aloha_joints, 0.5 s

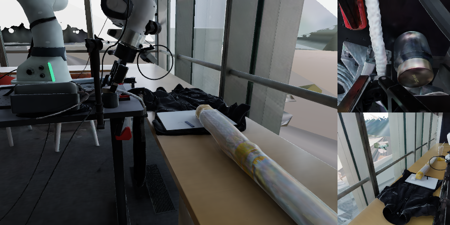R joints -19 10 -14 -154 -20 142 159, 233 -209 172, -41 -3 -91, 9 -100 0, 67. Camera 243 -1041 357, 23 92 -32, 97 -24 1
[-0.326, 0.180, -0.248, -2.682, -0.341, 2.486, 2.776, 0.77]

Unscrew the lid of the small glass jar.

[-0.326, 0.182, -0.249, -2.682, -0.342, 2.479, 2.776, 0.27]
